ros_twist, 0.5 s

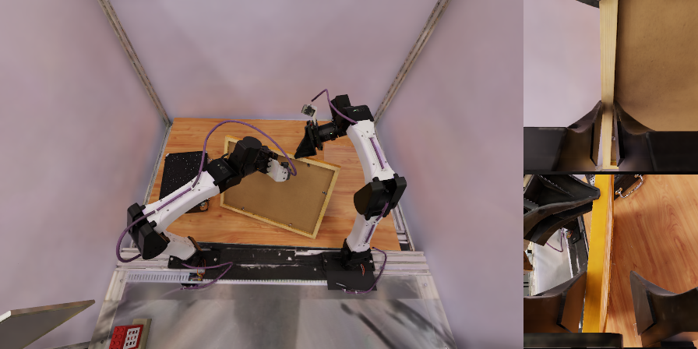R 326 -98 296, -3 90 -43, 80 -24 -55, 58. L 329 19 297, 66 -58 -48, -49 15 -86, 14. Camera -167 14 959, 51 2 -86, 1 -100 -2

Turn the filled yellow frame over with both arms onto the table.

right_twist: {linear: {x: -0.003, y: 0.026, z: -0.019}, angular: {x: 0.00, y: -0.01, z: -0.02}}
right_gripper: {position: 0.045}
left_twist: {linear: {x: 0.002, y: -0.001, z: -0.003}, angular: {x: 0.00, y: 0.00, z: 0.01}}
left_gripper: {position: 0.000}
